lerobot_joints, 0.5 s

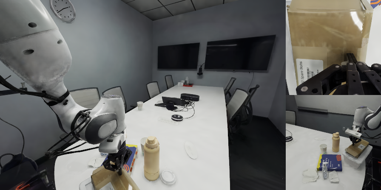R joints -83 20 47 -147 -43 157 110, 382 -214 195, 0 -2 -100, 95 -32 1, 0. Camera 104 -516 653, 81 52 -27, 53 -85 -1
{"j1.pos": -83.2, "j2.pos": 19.7, "j3.pos": 47.1, "j4.pos": -146.7, "j5.pos": -42.8, "j6.pos": 156.6, "j7.pos": 109.6, "grip.pos": 0}

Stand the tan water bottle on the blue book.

{"j1.pos": -107.3, "j2.pos": 6.6, "j3.pos": 76.3, "j4.pos": -149.3, "j5.pos": -14.4, "j6.pos": 151.0, "j7.pos": 89.6, "grip.pos": 51}
